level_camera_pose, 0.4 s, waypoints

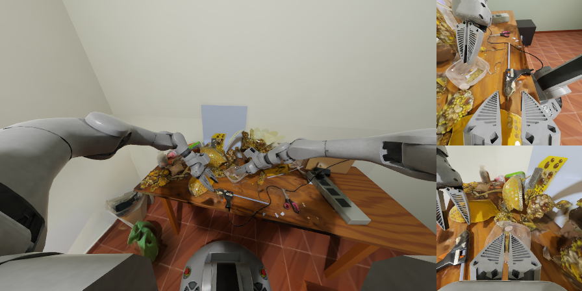R 116 548 611, -55 71 43, 60 -2 80, 10. L -34 563 508, 58 80 -18, -30 0 -96, 59. Base. Camera 623, -1 50 87, 100 1 0
R529637403445571543560498580010 L491641377558580482470500404059 B500500500

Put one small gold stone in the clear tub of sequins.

R528648403445572543561500579006 L491641377558580482470500404060
